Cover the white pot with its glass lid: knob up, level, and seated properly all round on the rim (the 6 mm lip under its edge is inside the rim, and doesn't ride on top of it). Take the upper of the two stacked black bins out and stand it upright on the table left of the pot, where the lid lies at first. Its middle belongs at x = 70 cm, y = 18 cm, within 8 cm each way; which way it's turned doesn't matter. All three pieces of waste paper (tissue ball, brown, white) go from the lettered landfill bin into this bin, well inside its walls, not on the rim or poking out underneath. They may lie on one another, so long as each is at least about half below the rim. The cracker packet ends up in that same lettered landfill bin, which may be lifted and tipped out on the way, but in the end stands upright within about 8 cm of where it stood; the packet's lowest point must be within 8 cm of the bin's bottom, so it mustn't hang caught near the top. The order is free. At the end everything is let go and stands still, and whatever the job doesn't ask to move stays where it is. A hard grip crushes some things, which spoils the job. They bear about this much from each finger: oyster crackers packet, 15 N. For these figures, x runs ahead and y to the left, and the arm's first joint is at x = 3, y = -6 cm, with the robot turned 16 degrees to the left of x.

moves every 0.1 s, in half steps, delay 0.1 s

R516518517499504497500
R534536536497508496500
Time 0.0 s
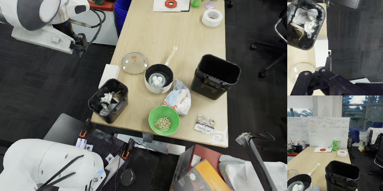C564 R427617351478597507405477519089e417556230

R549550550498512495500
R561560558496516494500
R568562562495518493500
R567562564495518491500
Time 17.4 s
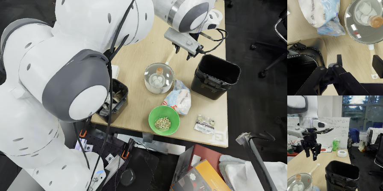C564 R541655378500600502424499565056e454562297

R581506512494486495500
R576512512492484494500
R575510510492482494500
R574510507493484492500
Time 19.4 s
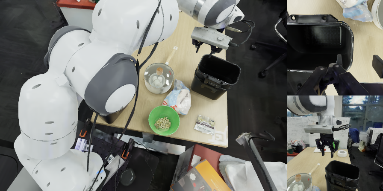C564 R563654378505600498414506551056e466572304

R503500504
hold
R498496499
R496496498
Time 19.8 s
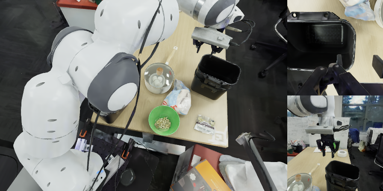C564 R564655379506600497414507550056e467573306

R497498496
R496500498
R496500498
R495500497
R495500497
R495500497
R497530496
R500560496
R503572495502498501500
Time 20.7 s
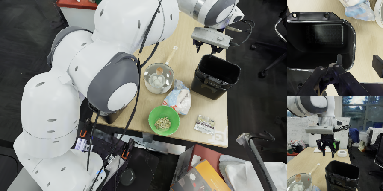C564 R564656378506600496414507550056e467574306

R507588499
R509596504
R508590506
R507580508
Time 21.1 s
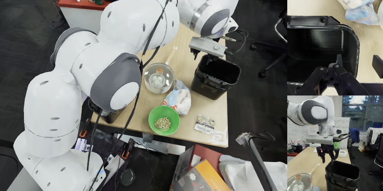C564 R564667377506600495413507549056e468575307

R506552510505500498460
R504528511505500498460
R504512511505500498460
R504504511505500498460
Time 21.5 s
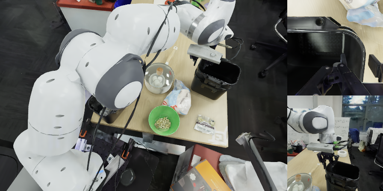C564 R564675376506600495413508549039e469577308

R504504511505500498466
R504504511505500498476
R502506510504500500486
R499506506504500502495
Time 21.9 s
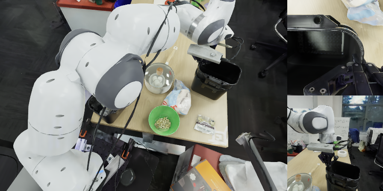C564 R565675377507600495413508549004e469577308

R499506506
R499506506
R498506504
R498506504
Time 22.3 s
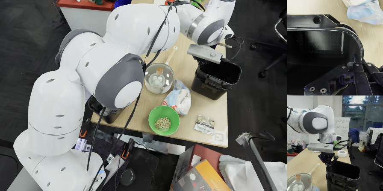C564 R565675378507600496413508549004e469577308

R499506502
R499506502
R499504502
R499464502
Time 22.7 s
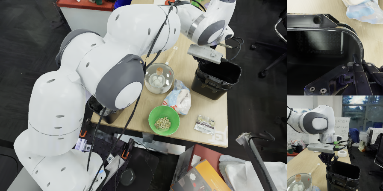C564 R565675378506600497413507549004e469577308

R499422502
R498376499
R500336496
R499358493
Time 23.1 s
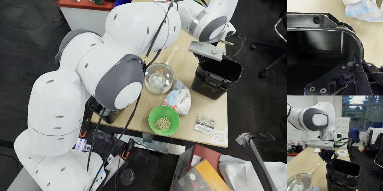C564 R565669379506600498413506549004e469576307

R499352488
R498350486
R500384487
R500418487
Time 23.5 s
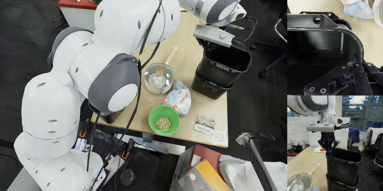C564 R564650380506600499413505549004e467573305

R501452485
R501474485
R501478485
R502478486
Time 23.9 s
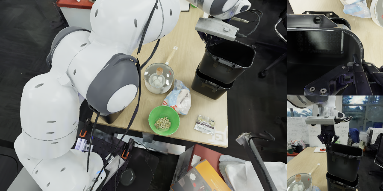C564 R564645380505600499413505549004e467573305

R504478487
R505482489
R506488492
R503496495
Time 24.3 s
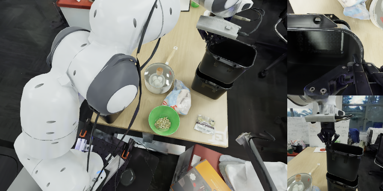C564 R564642379505600498413505549004e467573304

hold
hold
hold
hold
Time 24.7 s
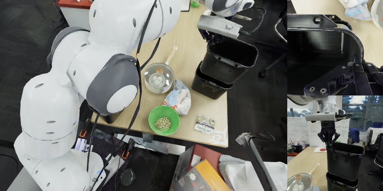C564 R565641378506600497413506549004e467573304

hold
hold
hold
hold
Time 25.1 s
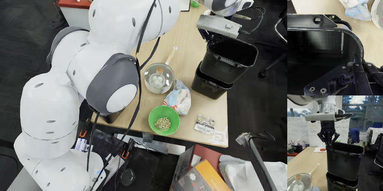C564 R565642378506600497413507549004e467573305

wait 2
R473500514501494498497
R447500528501488498497
R428498534503484499497
R414494540503480499497
R408490538503478499497
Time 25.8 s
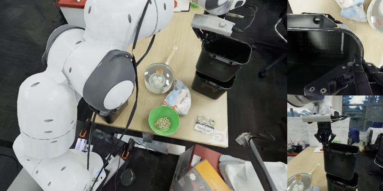C564 R559643382506600496411507545004e464572306

R405490536504476500497
R429490523505480498497
R429492523505480498497
R426492524505478498497
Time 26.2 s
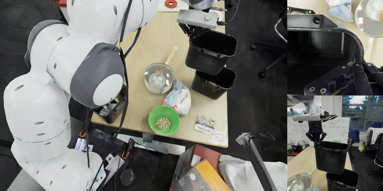C564 R546643388506600496407507537004e458568305

R416494531504476500497
R431492524505478498497
R430492526505478498497
R426492529505476498497
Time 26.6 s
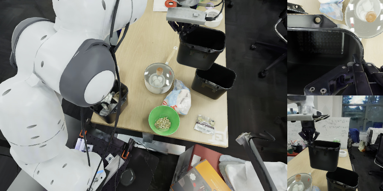C564 R536643393506600497404506529004e454565304

R415492532505474498497
R432492525504480497497
R430490526504478497497
R429490528505478498497
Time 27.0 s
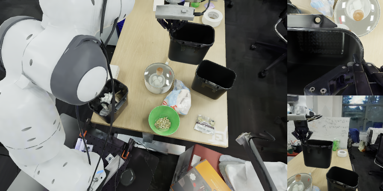C564 R525643398506600497402507520004e450563303

R419492534505476498497
R436492527504480500497
R433492528504478500497
R430492530505476498497
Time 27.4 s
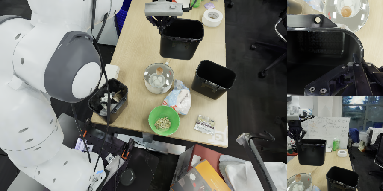C564 R514643403506600498401506512004e447562303

R421494535505474498497
R436494527505478498497
R433496528505480498497
R432498529505478498497
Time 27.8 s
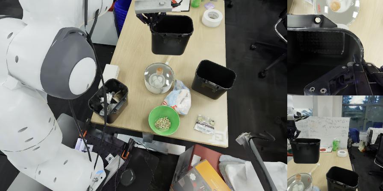C564 R503643409506600498400506502004e444561303

R423500536505476498497
R438498528505480498497
R434500530505482498497
R433504532504482500497
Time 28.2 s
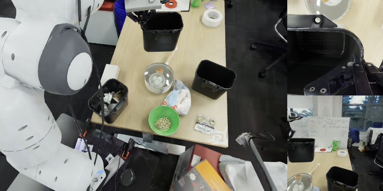C564 R494645413506600499400506495004e442561304

R424506537504480500497
R440504531505484498497
R441516534505482498497
R441528536505482498497
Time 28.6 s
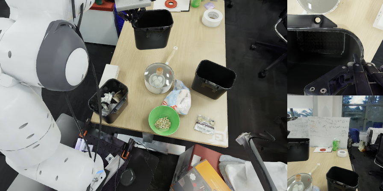C564 R482646418506600499401506487004e440561305

R433538541504480500497
R448532535504484500497
R460548532504488500497
R472562526504490500497
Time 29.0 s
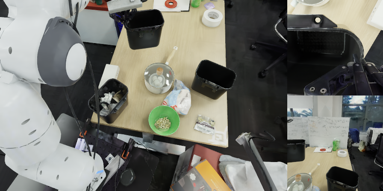C564 R473651422506600500402506480004e438562307

R474578525504494500497
R480562519504494500497
R486566515
R491570514
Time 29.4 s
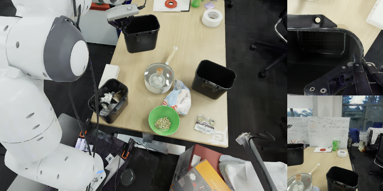C564 R469661424506600500403506477004e438564310

R497580512
R497564510
R497562510
R499556511
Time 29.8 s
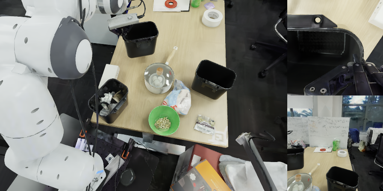C564 R469673424506600500403506475004e439567314

R499552511505502498497
R500546509
R500538509
R500530509
